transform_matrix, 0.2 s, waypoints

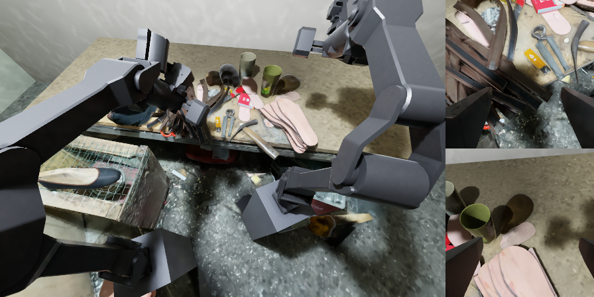R 287 -440 280, 61 -45 -65, -60 -80 0, 85. L 330 -38 183, 38 -48 -79, -83 -55 -6, 61. Camera -54 6 555, 48 -19 -86, -37 -93 0
right matrix: 0.520 -0.602 0.606 0.287 -0.395 -0.799 -0.454 -0.440 0.757 -0.004 -0.653 0.280; gripper: 0.085
left matrix: 0.406 -0.831 0.381 0.330 -0.679 -0.553 -0.483 -0.038 0.612 -0.063 -0.788 0.183; gripper: 0.061

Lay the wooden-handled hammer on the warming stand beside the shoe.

right matrix: 0.520 -0.604 0.604 0.288 -0.392 -0.797 -0.459 -0.439 0.759 0.002 -0.652 0.280; gripper: 0.086
left matrix: 0.274 -0.930 0.245 0.325 -0.774 -0.364 -0.518 -0.100 0.571 -0.048 -0.819 0.162; gripper: 0.057
